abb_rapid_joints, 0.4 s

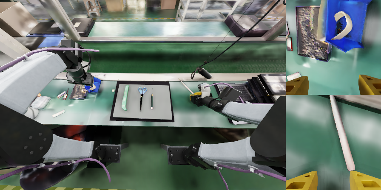R joints -33 98 36 8 -39 -43, 345 -329 29, 72 28 -63, 38 -92 3, 28. L joints 9 97 81 -58 -21 10, 351 350 154, 19 40 -89, 9 -91 -39, 50. Camera 68 -3 561, 45 3 -89, 2 -100 -2
T_ROB_R: MoveAbsJ [-33.3,98.4,36.1,8.0,-39.2,-43.3], vmax, fine, tool0;
T_ROB_R: g_MoveTo 28.4;
T_ROB_L: MoveAbsJ [9.5,97.0,80.7,-57.7,-21.4,9.8], vmax, fine, tool0;
T_ROB_L: g_MoveTo 49.6;

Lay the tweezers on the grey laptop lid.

T_ROB_R: MoveAbsJ [-36.2,109.0,47.3,2.7,-49.7,-53.0], vmax, fine, tool0;
T_ROB_R: g_MoveTo 28.8;
T_ROB_L: g_MoveTo 49.7;
